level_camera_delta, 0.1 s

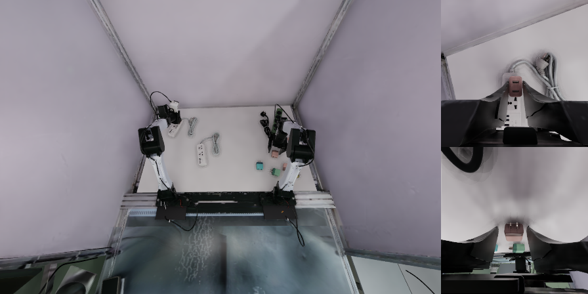R 338 937 506, 0 100 0, 97 0 -24, 62. L -352 887 774, 25 57 79, 94 5 -34, 26. Camera 958, -3 86 50, 100 4 0

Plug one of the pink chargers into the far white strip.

R500500500500500500466 L499496498499500500490
